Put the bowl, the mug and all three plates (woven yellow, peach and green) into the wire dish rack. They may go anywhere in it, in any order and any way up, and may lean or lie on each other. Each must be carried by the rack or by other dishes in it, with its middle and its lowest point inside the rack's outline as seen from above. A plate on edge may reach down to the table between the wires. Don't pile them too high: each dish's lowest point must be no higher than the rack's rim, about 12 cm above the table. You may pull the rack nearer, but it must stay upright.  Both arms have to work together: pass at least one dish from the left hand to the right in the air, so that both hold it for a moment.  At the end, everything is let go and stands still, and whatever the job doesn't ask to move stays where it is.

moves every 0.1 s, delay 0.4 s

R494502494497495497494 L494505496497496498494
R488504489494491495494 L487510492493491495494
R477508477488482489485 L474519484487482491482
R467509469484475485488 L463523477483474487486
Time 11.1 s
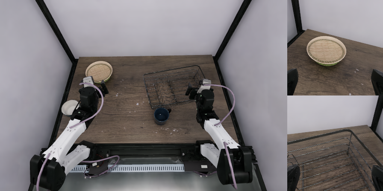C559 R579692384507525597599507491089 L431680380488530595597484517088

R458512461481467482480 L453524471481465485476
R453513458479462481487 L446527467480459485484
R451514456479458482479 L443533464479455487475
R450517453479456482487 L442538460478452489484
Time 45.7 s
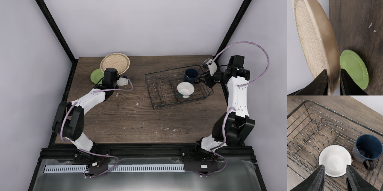C559 R577677386445564554570500571025 L458699406499554584498584446012

L572487470502519498490
L571491472501518498490
L567495477501517499490
L564500479500516499490
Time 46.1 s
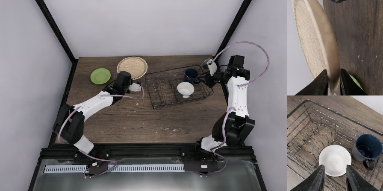C559 R577677386446564554571500571025 L483697396517556581485583446012

L557501482500515500490
L552498484501514499490
L545494488501512498490
L540492490501510497490
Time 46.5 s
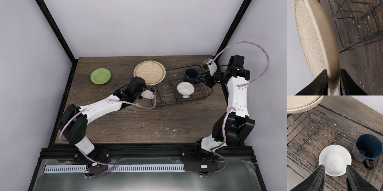C559 R577677386446564554571500571025 L505696385533555577475583451012

L533492493501508497490
L528492495501507498490
L519493498501505498490
L513493500501504498490
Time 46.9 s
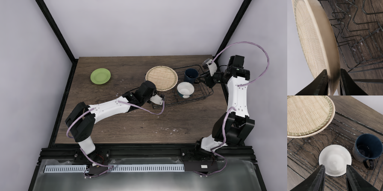C559 R577677386446564554571500571025 L518698380542556571469583453012

L508493501501503498490
L506493502
L506494502
L506493502
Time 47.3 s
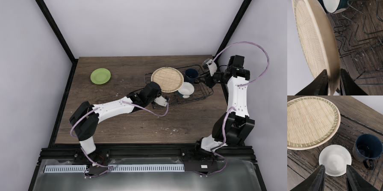C559 R577677386446564554571500571025 L524698378545556570467583455012

L506493502
L505494503
L503496502
L501499502
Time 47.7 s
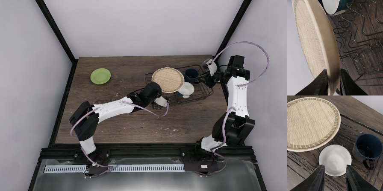C559 R577677386446564554571500571025 L524698378546556569466583455012

hold
hold
hold
hold
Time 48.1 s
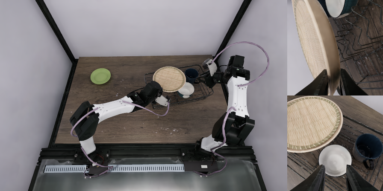C559 R577677386446564554571500571025 L525696378548555569467584456012

hold
L499508502499499501490
L500517502497499502490
L500527503496499503490
L500535502494499504490
L500534502494500504490
L499531501494499503490
L499524500495499502490
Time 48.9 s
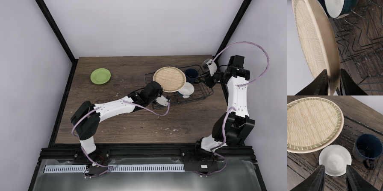C559 R577677386446564554571500571025 L526699379547556568466583455012

L499519499496499501490
L499512499497499500490
L498508499
L497508498498499500514
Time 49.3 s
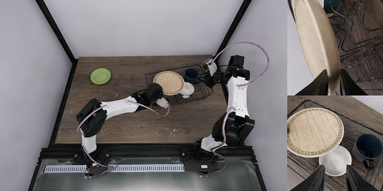C559 R577677386446564554571500571025 L526709380544561565462579452012

L497507498497499500514
L497507497497499501513
L493513495496499503500
L492515495495498504500
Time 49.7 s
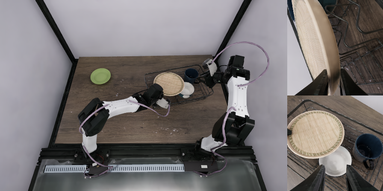C559 R577677386446564554571500571025 L527710380545561565462579452012

L492514495495499504500
L488509489496499504500
L485503484496500505500
L476492477497499504500
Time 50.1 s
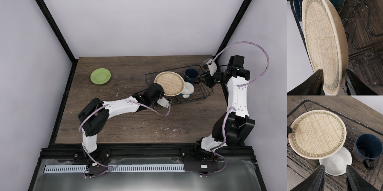C559 R577677386446564554571500571025 L528708381546558567465581453025

L467481469498499504500
L448477476500493502500
L433478487502487501500
L420493502502481502500
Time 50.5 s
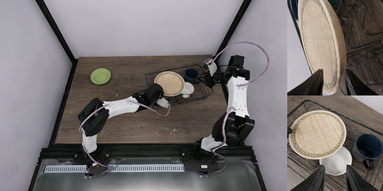C559 R577677386446564554571500571025 L526709380545561565465579450025

L411505516501478503500
L409516523502476503500
L412520523502477503500
L418522521504478501500
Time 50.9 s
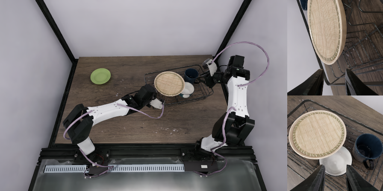C559 R577677386446564554571500571025 L511699375541557571472582450025

L423521522505479500500
L424522523507479500500
L425521523507479500500
L429519522508481500500
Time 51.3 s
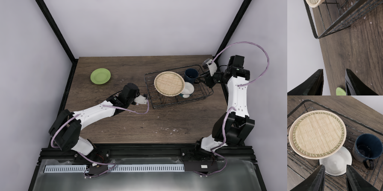C559 R577677386446564554571500571025 L483704384521558579483581444025

L433519522508482501500
L440522519506484502500
L445525517504486503500
L451522513503488503500
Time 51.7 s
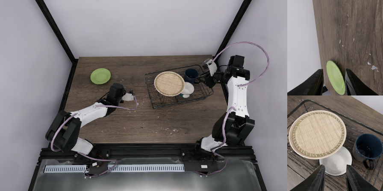C559 R577677386446564554571500571025 L458711391502554584498584446025

L456519511503490504500
L464517508502492504500
L470517506501493504500
L477517503500495504500
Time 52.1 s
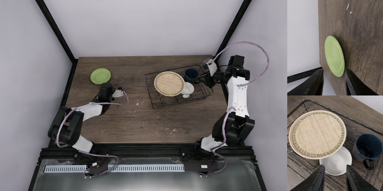C559 R577677386446564554571500571025 L437716399485549586510587452025

L481515501500496504500
L488512498499498504500
L493510496498499504500
L497510494498500504500
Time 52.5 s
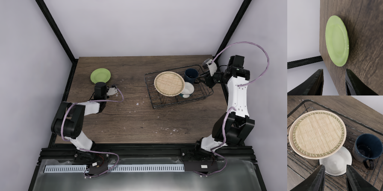C559 R577677386446564554571500571025 L429719402478547586513588455025

L497511494497500504500
L497511493497500504500
L497513493496501504500
L498512493496501503500
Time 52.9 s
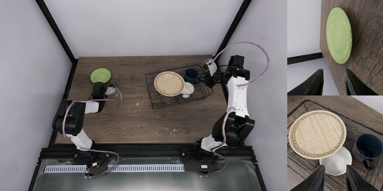C559 R577677386446564554571500571025 L426719404476545586514589457025

L499509495497500502500
L499504497
hold
hold
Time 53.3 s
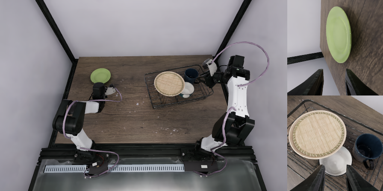C559 R577677386446564554571500571025 L426721403475546586512589456025

hold
hold
hold
L501505502
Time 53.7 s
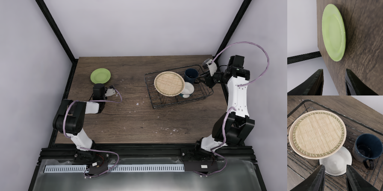C559 R577677386446564554571500571025 L425722402475546585511589455025

L501511504
L501520507
L502524509
L502521511
L502516512503501500500
L502509513505501499500
L502504514505501499500
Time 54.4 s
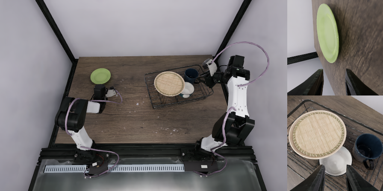C559 R577677386446564554571500571025 L425729402474549583511587452025

L501501518505500499500
L499504519
L498506522
L496508522
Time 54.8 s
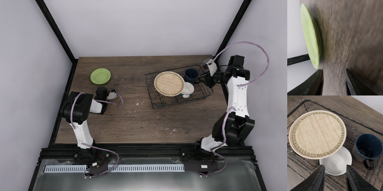C559 R577677386446564554571500571025 L425736404474548584511588453025

L495509522
L494509522497502500500
L495509522496502500500
L496509523496503499500
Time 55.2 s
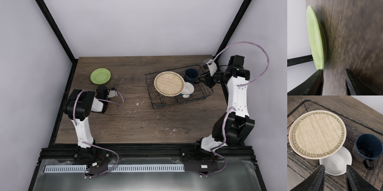C559 R577677386446564554571500571025 L425735409473544586512590457025

L498510522495503499500
L498510520495503499500
L500510513495503499500
L501510506495503499500
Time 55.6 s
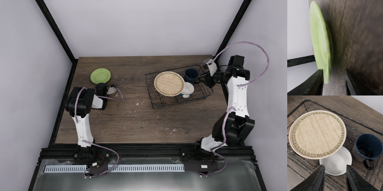C559 R577677386446564554571500571025 L422735416472542586512591459025

L503510502495503499475
L503510501495503499475
L502508502495502499487
L502509501495502499495
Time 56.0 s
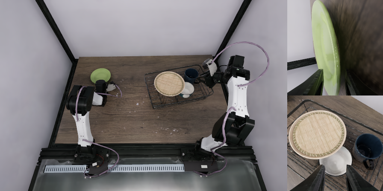C559 R577677386446564554571500571025 L421735421472542586512591460025

L502508501495502499495
L502509500495502499495
L502509499496502499495
L502509498496502499495
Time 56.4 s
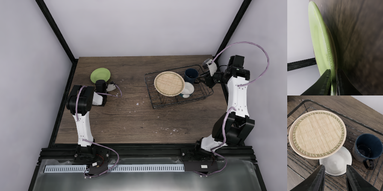C559 R577677386446564554571500571025 L421736421472543586511590459006

L502502497497501499495
L503495497
L503482496498501499495
L502469496499501500495
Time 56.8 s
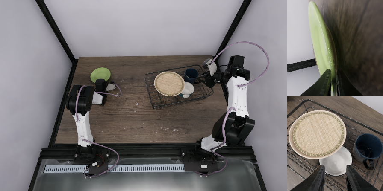C559 R577677386446564554571500571025 L421736422473543586511590458006

L502460496
L501453498504500500495
L500451502507499500495
L499448506510498501495
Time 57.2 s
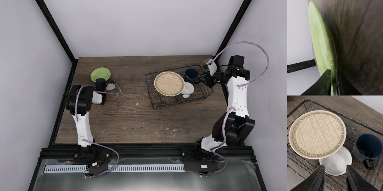C559 R577677386446564554571500571025 L421735422474547585510588455006

L498451509512498501495
L498452511514498501495
L498453514515498500495
L499453514515498500495
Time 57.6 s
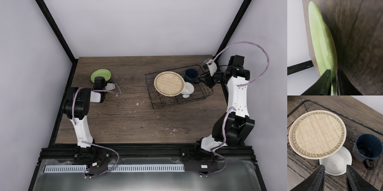C559 R577677386446564554571500571025 L422733418476554581510584447006

L499452514515498501495
L499453514515498501495
L498455514515498500495
L499463513513498500495
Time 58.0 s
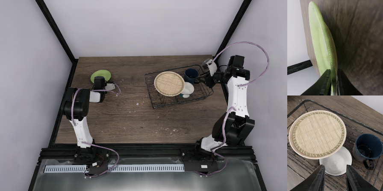C559 R577677386446564554571500571025 L422733418476555580510583446006

L499476509510499501495
L499489505506499501495
L499497502
hold
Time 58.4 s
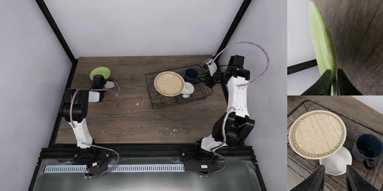C559 R577677386446564554571500571025 L422724420476548584510588453006

L500504499
L500505498
L501506498
L501506498
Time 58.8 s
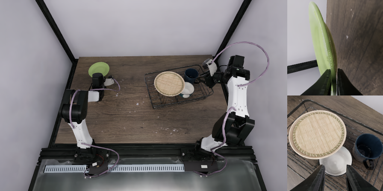C559 R577677386446564554571500571025 L422719422475543587511590459006

L501506498
L501506498
L501506498
L501506498
L501506498
L500506498
L500506498
L500506498
L500506498
L506501496499501500495
L513497494500502500495
L526487490500506500495
L536476488501510500495
L548460485502515500495
L556446484503519499495
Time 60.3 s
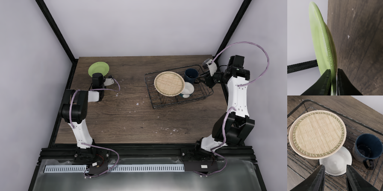C559 R577677386446564554571500571025 L422720421475543587510590458006

L564442481503522499495
L570446478501525499495
L574454477499526500495
L577457477499526500495
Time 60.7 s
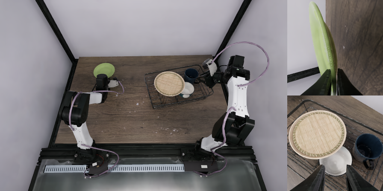C559 R577677386446564554571500571025 L435714417484543589504590458006

L581462478500526499495
L583467476501526498495
L584476475501526498495
L583482475501525498495
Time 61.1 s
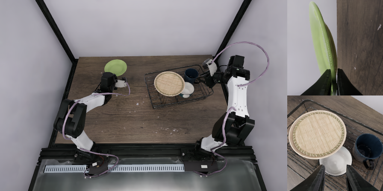C559 R577677386446564554571500571025 L457702410506543590494590458006

L582485477501525498495
L582490479501524498495
L576497481500523499495
L571498481500521499495
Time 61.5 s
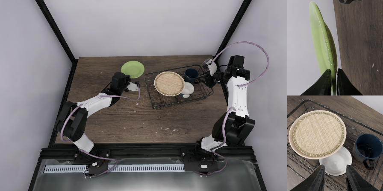C559 R577677386446564554571500571025 L486697401532543584482590461006

L563495484500519498495
L558491486501518498495
L549490489501515498495
L543491490501514498495
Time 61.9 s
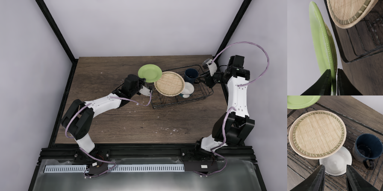C559 R577677386446564554571500571025 L507698395548544576474590465006

L534492491500511498495
L529493493500510498495
L520492496500507498495
L514491498500505498495
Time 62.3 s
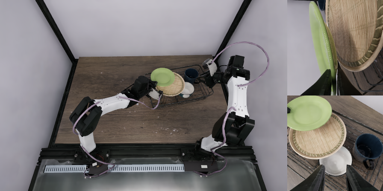C559 R577677386446564554571500571025 L522699391559543569470590469006

L509490499500504498495
L508490499500503498495
L508489500501503498495
L508489500501503498495
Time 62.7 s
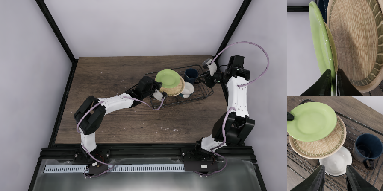C559 R577677386446564554571500571025 L527699389562543565468590471006

L506490501501502498495
L504495500
hold
L500502499
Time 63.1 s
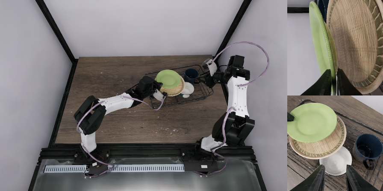C559 R577677386446564554571500571025 L528698389563543564468590471006

L500502499
hold
hold
hold
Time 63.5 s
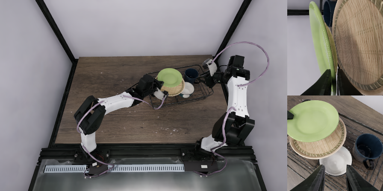C559 R577677386446564554571500571025 L529697389565542564469591472006

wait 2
L499507501497500503495
L499515501495500506495
L499521501492500508495
L499524499491500510495
L498523498491500509495
L498520497492500509495
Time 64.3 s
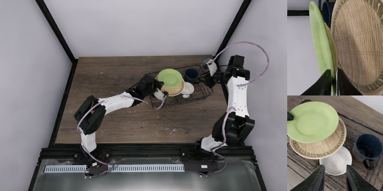C559 R577677386446564554571500571025 L529698389564544563467590471006

L497514498495500506495
L498509498497500504495
L497505499498500502514
L498503499499500501513
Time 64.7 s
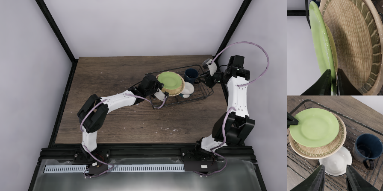C559 R577677386446564554571500571025 L529704389560554559460584464006

L499502500499500501512
L499502499
L499502500
L499502499
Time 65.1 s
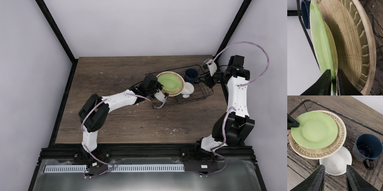C559 R577677386446564554571500571025 L529705389559556558458583462018

L495498495
L491494491
L483486484
L474477477
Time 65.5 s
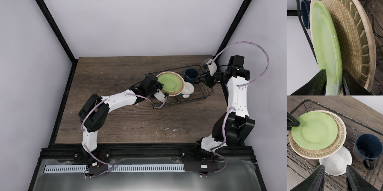C559 R577677386446564554571500571025 L529705389559557558458582462018

L466471469
L463466466
L465474467
L466487468
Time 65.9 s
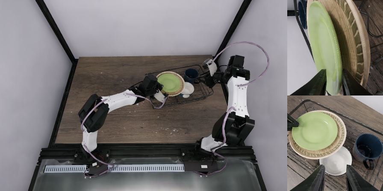C559 R577677386446564554571500571025 L526706387558559557456581460018

L469498472
L472503474
L476503479
L480501482
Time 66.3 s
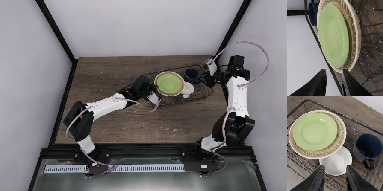C559 R577677386446564554571500571025 L516694377559555559459583463018

L486502487
L490504490
L492505492
L492506492
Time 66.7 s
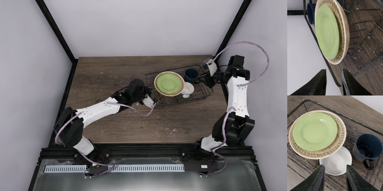C559 R577677386446564554571500571025 L511694373559556558458583462018

L492506493
L494504494
L497500497
L499499499
